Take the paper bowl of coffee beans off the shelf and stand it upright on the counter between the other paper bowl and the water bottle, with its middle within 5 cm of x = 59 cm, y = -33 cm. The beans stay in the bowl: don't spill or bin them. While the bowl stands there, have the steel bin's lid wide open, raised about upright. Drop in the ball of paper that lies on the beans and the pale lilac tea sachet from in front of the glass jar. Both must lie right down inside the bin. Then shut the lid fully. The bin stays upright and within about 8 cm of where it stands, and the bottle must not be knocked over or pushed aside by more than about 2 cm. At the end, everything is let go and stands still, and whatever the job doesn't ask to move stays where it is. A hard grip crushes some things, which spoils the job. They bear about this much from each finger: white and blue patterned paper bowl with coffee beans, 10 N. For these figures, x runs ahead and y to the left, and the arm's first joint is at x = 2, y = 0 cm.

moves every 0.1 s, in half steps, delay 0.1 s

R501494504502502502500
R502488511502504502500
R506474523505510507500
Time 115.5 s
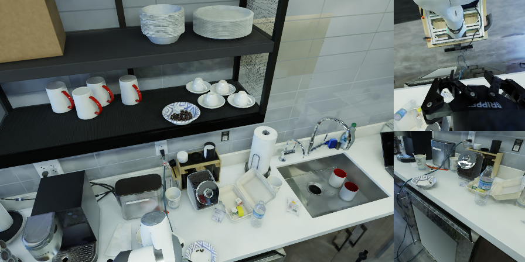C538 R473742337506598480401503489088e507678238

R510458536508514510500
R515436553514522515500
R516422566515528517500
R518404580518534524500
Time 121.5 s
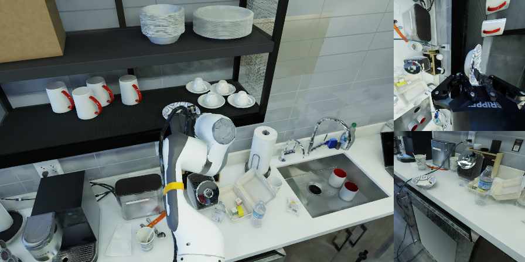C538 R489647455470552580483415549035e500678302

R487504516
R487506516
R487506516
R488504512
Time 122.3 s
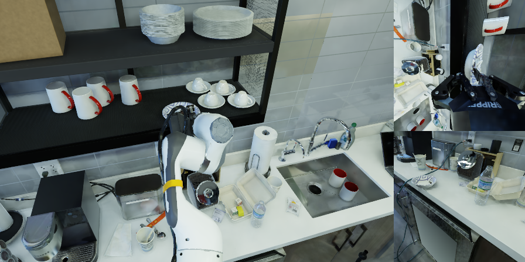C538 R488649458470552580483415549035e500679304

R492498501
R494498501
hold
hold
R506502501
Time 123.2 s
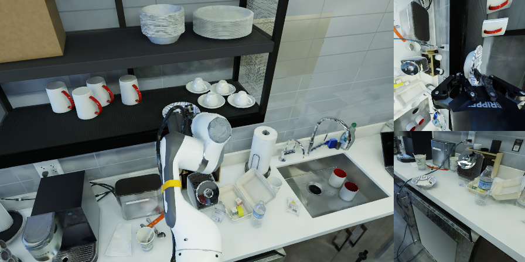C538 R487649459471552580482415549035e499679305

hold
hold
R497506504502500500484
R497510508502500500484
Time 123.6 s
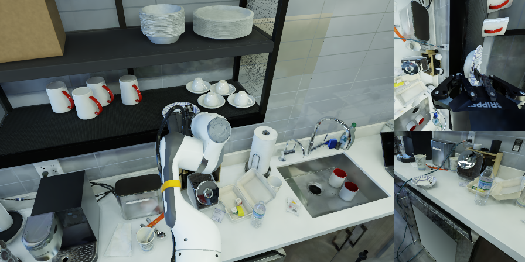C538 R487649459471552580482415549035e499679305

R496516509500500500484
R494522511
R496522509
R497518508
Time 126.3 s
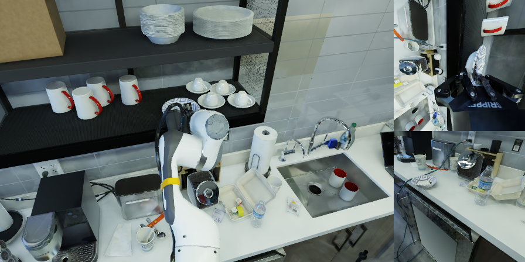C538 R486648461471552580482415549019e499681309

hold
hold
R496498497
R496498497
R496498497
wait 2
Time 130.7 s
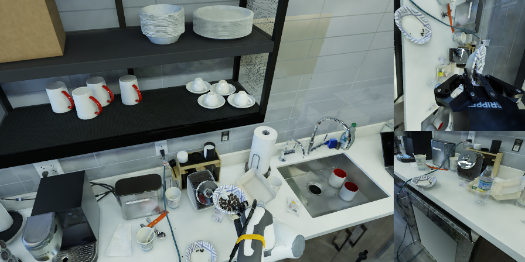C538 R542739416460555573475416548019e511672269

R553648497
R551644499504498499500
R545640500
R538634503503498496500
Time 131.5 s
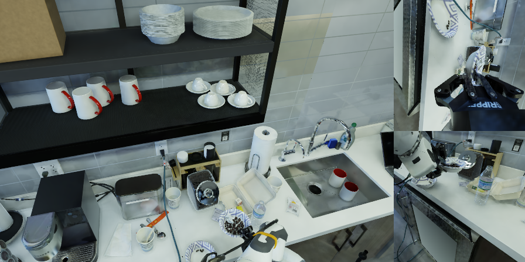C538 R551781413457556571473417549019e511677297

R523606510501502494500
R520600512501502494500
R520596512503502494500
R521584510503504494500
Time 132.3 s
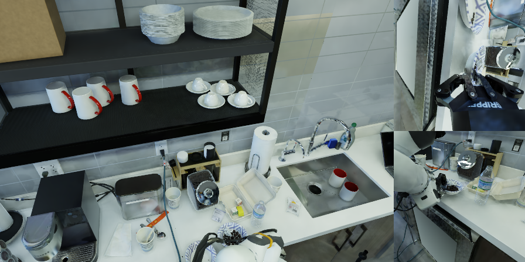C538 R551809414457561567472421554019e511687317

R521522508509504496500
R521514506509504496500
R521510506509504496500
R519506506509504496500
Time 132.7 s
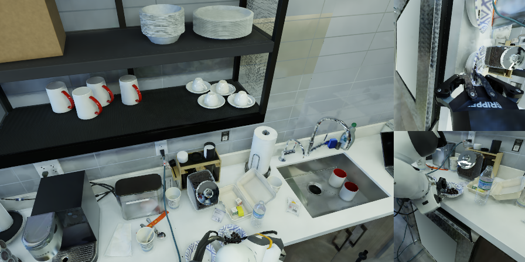C538 R551813414457560567471420553019e511689320

R519504506509504496500
R519502506507504495500
R519500506507504495500
R519500506507504495500
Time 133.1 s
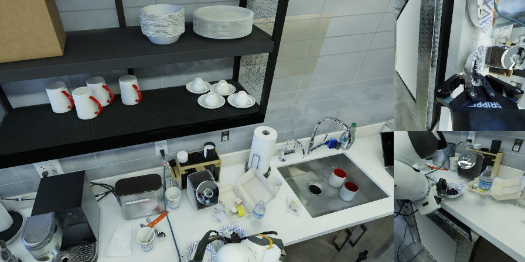C538 R551814414458560567471420553019e511690321

R518500503507504495500
R518500503507504495500
R516502501505502497500
R512502500
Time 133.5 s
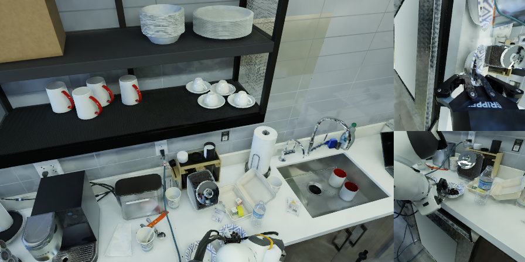C538 R552814415459559569471420552019e511690321

R508500499
hold
hold
hold
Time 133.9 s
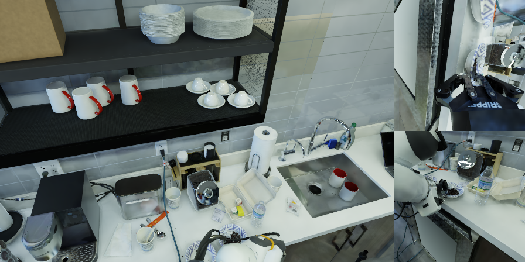C538 R554814415459559570471419551019e512691321

hold
hold
hold
hold
R496500499500500500510
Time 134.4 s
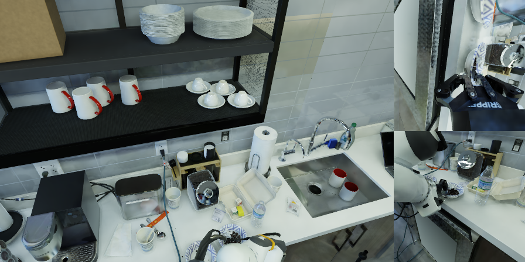C538 R554814415459559570471419551019e512691321

R496500501500500500510
R498498500500500500510
R498496498
R501492494
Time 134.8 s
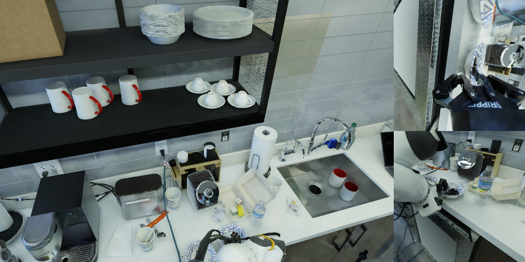C538 R554813415459559570471419551029e512691321

R504486489
R510478477
R512470468
R514454456
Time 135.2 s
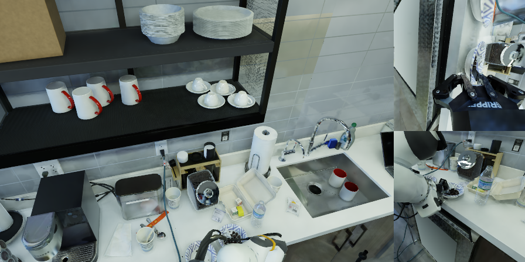C538 R556813414460559570471419551029e512690321

R510442443
R501420439497500504500
R491400437497502508500
R473376446494506513500
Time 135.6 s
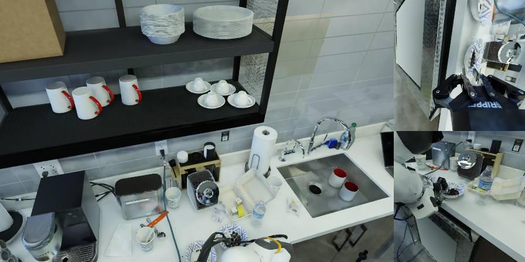C538 R561807410461559571470419551029e512687316

R462362454491508515500
R443358469489512516500
R428362481489514516500
R404384501489516518500
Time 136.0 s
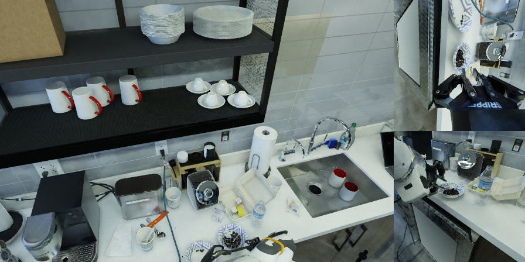C538 R558790407460559570478420555029e512679301

R386406514488516520500
R362434534484518521500
R347456549482520521500
R341470560480520521500
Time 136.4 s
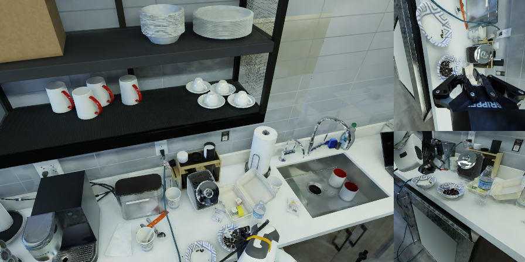C538 R542776412460558571492421560029e510674287

R341472569482522521500
R346472574484526523500
R354468579484528523500
R358466586484528523500
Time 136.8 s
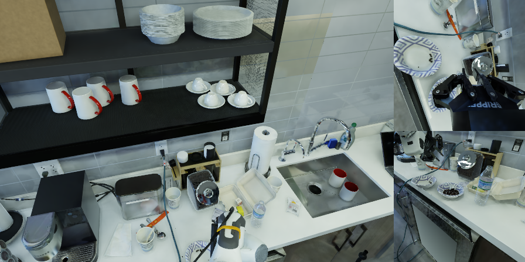C538 R516773423459560568507427568029e506673287

R361468593484528523500
R362476599484528521500
R366482602484528521500
R374490603487528518500
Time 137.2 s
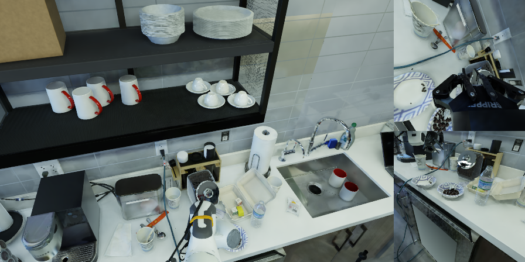C538 R489769436458561568526437573029e499675294

R382498603487528518500
R394508601489526516500
R404514601491522515500
R422516592494520511500
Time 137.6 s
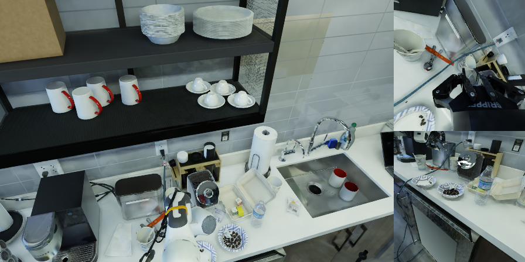C538 R470771448459562567538445574029e490680305

R436514584494518509500
R456506565497516508500
R468496551499514506500
R486488534501512504500
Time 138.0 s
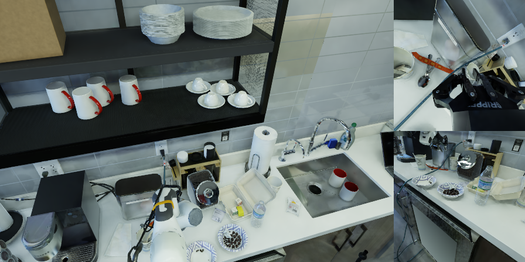C538 R461775456459563566544449574029e484685313

R496480522502510502500
R504478513502508502500
R504476509502508502500
R504478509502506500500
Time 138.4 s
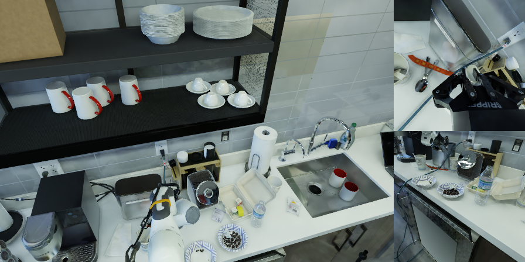C538 R459776459460563567545450574029e483687315

R505478507502506500500
R501482504
R500488502
R500492498
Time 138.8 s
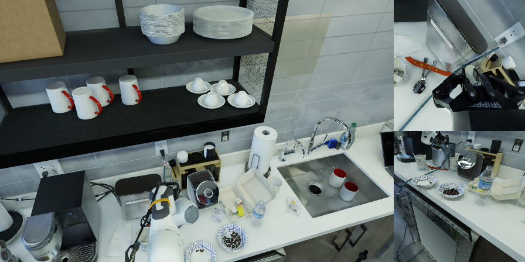C538 R460774460462562568547450572029e483687315

R503496496
R505498497
R505498497
R501498496
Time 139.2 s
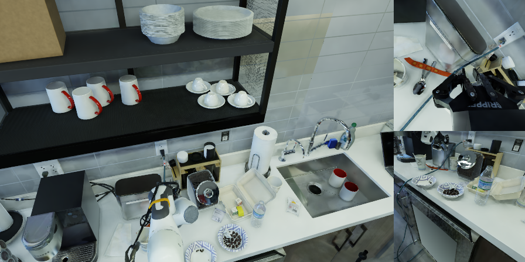C538 R460773460462562569548450572029e483687315

R499498496
R497500495
R497502493
R499504494
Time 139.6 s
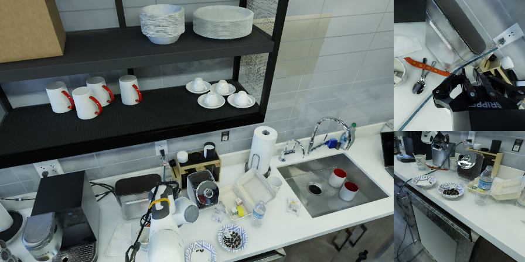C538 R460773461462562569547449572029e483686315

R501504494
R501504494
R501502496
hold
hold
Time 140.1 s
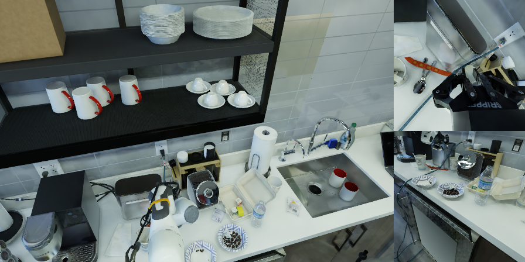C538 R460773460462562569547450572029e483686315

hold
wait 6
R495500505500500500532
R490500510500500500532
R475500524500500500531
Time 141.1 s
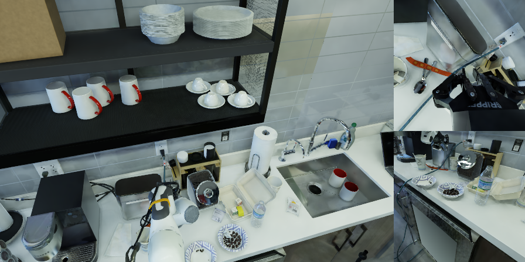C538 R460773460461562568547450572035e483686314

R465500538500502500519
R455500549502502500507
R451504558
R453512557
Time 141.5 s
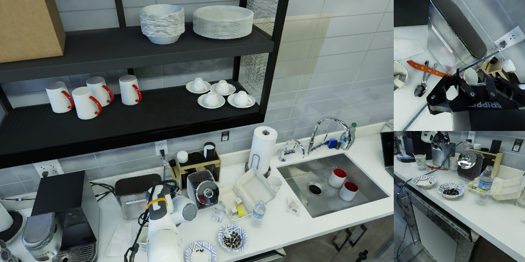C538 R456772461460562568547450573060e482687315

R460514552
R462514544
R463510536502506498500
R463508534502506498500
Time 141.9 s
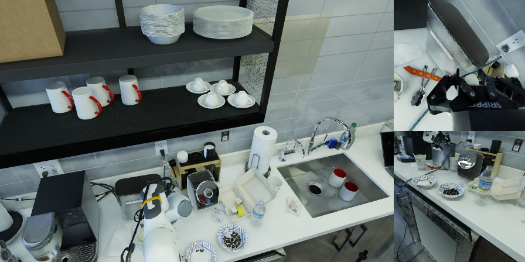C538 R450772465460562567547451573060e480690318

R459506535503506496500
R457506545
R457508557
R459508570
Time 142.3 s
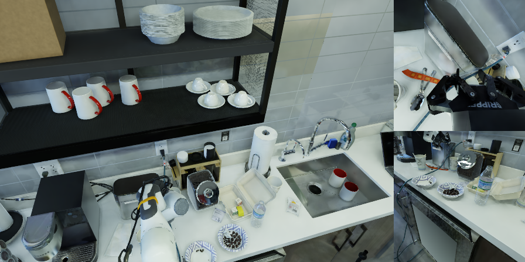C538 R448772467460563567547451573060e478691320

R463510581
R462510585
R462512587
R460512586
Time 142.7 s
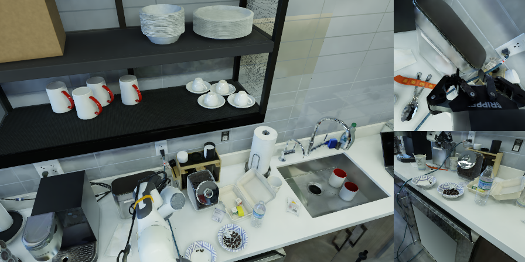C538 R445772474462563568548451573060e476696324

R456512586
R455512579
R456512573
R461508560
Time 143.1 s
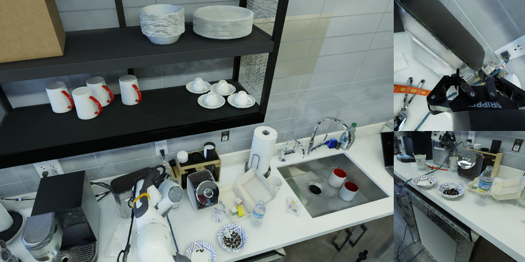C538 R442772483462563568548451573060e473703329

R465504547
R477494528
R486484512
R490464500
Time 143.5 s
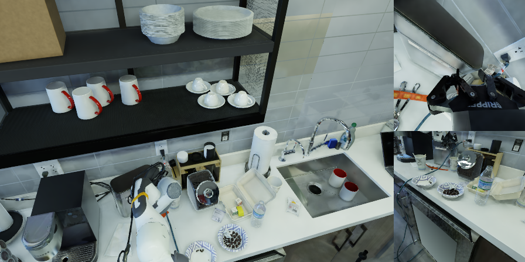C538 R441772487462563568548450572060e472707332

R493446493
R492444488
R493452484
R491474484
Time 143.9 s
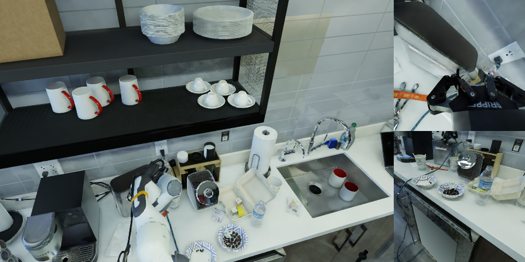C538 R442765488462561569548449572060e472705331

R490494486
R490504490
R491508492
R491508494
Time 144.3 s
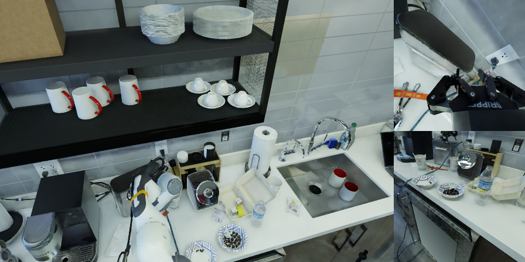C538 R442762486462561569548449572060e473703329

R491506496
R491502496
R492502499
hold
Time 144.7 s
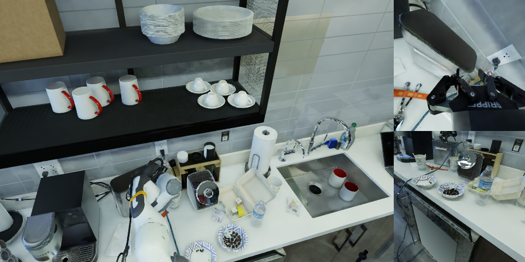C538 R441763486462562569548450572060e472703329

hold
R503500505
R503500505
R501500504
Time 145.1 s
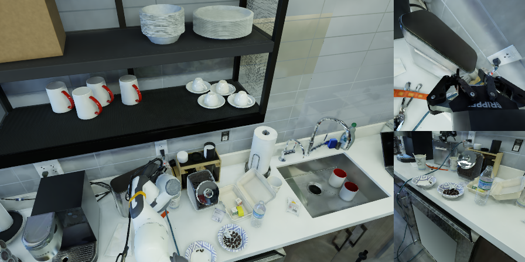C538 R440763485462562569548450572060e472703329

hold
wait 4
R494488501499502504460
R486478497499504506460
R465456492496510511460
